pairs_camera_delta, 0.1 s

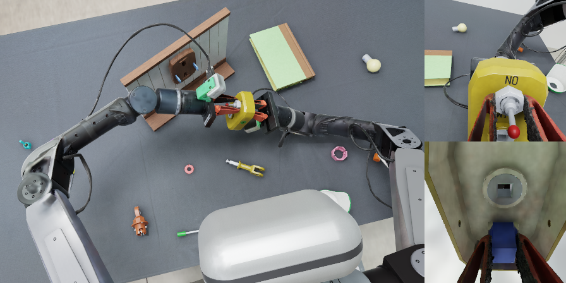R 94 -90 863, -80 -14 -58, 13 91 -39, 18. L 55 -90 848, 93 2 37, 16 88 -45, 22. Camera 1029, 0 -27 -96

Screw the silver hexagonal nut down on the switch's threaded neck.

R: position x=-1 y=+1 z=+0 rotation rx=+0.5 ry=-0.4 rz=-0.2 grip=-18 | L: position x=+0 y=-1 z=+0 grip=+13
